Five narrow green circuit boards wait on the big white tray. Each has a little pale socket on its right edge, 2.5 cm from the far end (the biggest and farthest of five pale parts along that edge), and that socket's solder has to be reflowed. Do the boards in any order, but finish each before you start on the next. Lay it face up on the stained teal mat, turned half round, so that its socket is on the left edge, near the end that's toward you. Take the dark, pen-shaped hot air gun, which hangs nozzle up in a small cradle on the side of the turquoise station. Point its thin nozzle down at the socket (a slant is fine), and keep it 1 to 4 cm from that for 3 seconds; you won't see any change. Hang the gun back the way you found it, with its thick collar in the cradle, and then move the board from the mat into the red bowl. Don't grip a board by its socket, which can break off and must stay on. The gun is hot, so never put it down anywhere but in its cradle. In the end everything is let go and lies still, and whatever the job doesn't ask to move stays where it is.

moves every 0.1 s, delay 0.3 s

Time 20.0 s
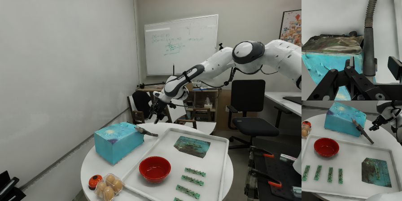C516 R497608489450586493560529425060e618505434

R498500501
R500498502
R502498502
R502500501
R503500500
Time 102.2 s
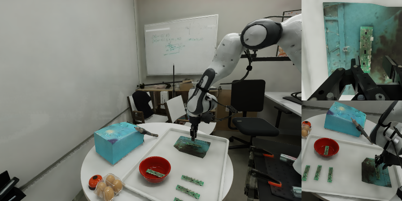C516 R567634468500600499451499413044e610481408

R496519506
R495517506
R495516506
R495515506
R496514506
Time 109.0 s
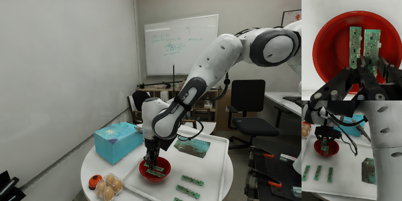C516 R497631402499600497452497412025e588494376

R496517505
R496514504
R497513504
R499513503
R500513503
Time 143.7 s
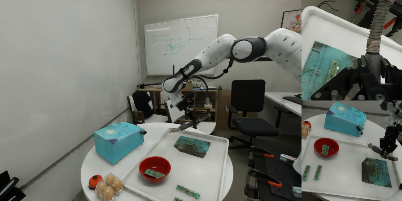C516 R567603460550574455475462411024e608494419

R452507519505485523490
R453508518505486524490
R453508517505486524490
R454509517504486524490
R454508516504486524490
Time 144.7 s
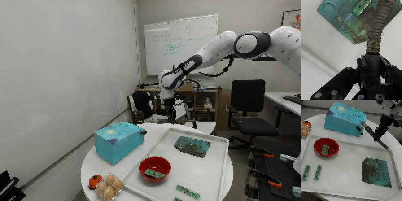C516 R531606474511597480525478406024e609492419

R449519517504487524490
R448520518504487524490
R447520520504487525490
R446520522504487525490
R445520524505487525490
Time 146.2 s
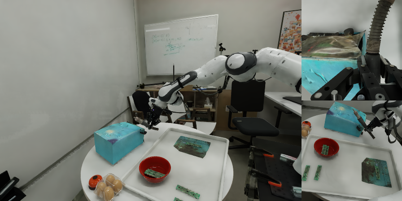C516 R490619486450585486561524425024e610517431

R492525509505500501490
R493523509506500500490
R495524509506500499490
R496524510506500499490
R497524511507500499490
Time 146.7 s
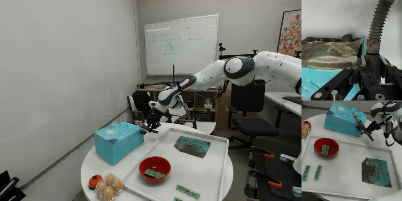C516 R489625486449585487561525424024e609521432

R498524511507500499490
R498523511506500499490
R498523511505500499490
R498520510505500499490
R498519510505500499490
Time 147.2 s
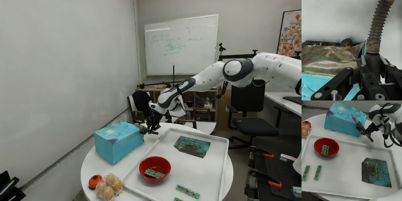C516 R489628487450586489561526425024e607523431

R499518510505500499490
R499518510504500499490
R500518510504500499490
R500518510504500499490
R501517510504500499490
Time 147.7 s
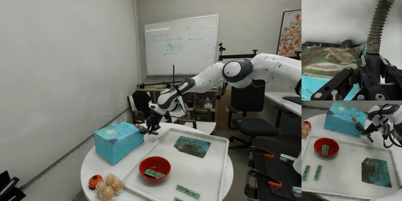C516 R489629487450586490561527425024e607525430

R502514509503500499490
R499506503
R496498500
R498495499
R499495498
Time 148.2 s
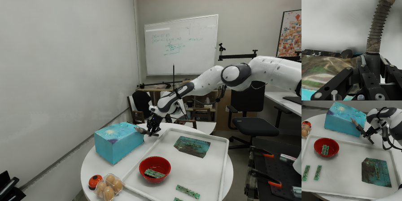C516 R489634489451587493561528426024e605528430

R499496498
R499496498
R499496498
R499496498
R500496498
R500497498
R500497498
R500498498
R501498498
R501498498
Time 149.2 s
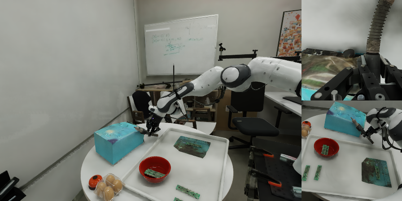C516 R489634490451587493562529427024e605529429

R501499499
R502499499
R502500499
R502500499
R502500499
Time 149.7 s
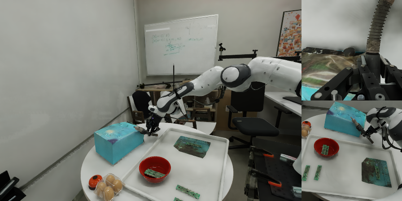C516 R488633489451587493562529427024e605529429

R502500499
R502500499
R502500499
hold
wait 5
R499500501500500501520
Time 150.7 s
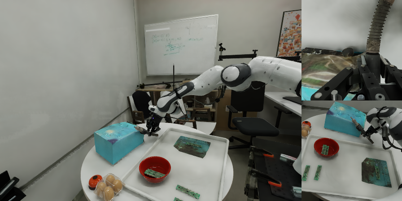C516 R489633489451587492562528427024e605528430

R499500501500500501520
R499500501500500501520
R500501501501500500512
R500502500
R500502500
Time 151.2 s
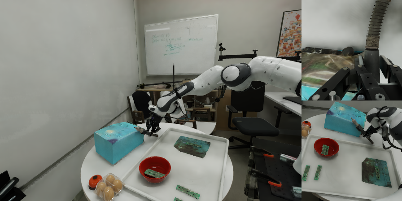C516 R489633489451587492562528426037e605528430

R507491501
R513480503
R524471502500502499500
R532465500499504498500
R542474493497510495500
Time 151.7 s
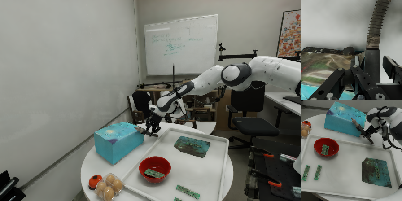C516 R489631490450587493561529426044e607525430

R549484487496515493500
R553496482495519490500
R556503481495521489500
R556505481496523488500
R555504482496524488500
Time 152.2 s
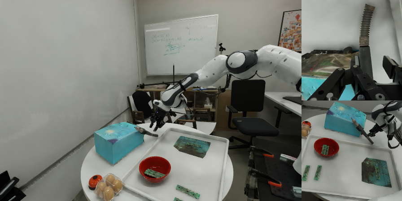C516 R499623490452588496554525419044e611512431

R553503482496524489500
R551501483496524489500
R550501483496524489500
R549501484497524489500
R547501484497524490500
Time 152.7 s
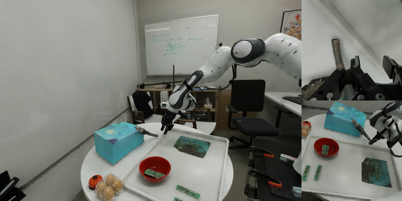C516 R520627484465594501528512405044e612497425

R546501483497523490500
R545502483496523491500
R544502484496523491500
R544502484496523491500
R543502484496523490500
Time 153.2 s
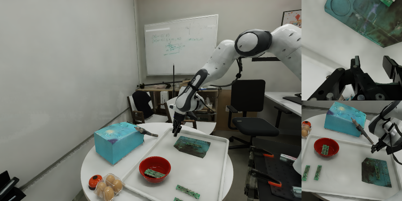C516 R537630479477597504502504400044e612489418

R528500486497516493500
R525499486497515493500
R522499487497514494500
R522499488497513494500
R515498490497509495500
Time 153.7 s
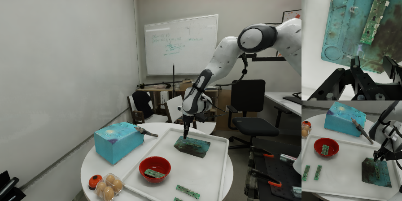C516 R554633475489599504475501403044e611484413

R512498491497508496500
R509498492497507496500
R508498493498507497500
R506498494498506497500
R505497494498505497500
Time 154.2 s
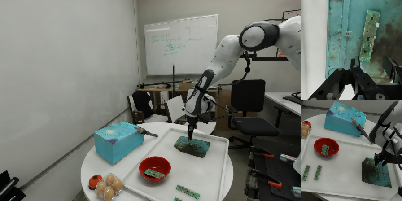C516 R562634472495600503461500408044e610483410

R504497494498504497500
R504497494498504497500
R503497494498504498500
R501497495498503498500
R498496496
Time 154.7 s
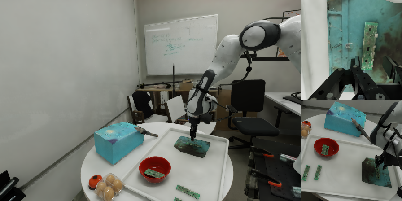C516 R566634470498600501454500411044e610482409

R496496497
R494496498
R494496498
R494496498
R494497499
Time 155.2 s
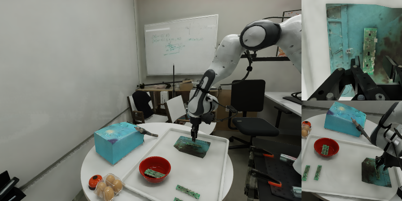C516 R568635470499600500451500413044e610481408

R495498500
R497499502
R498501503
R499501503
R500502502
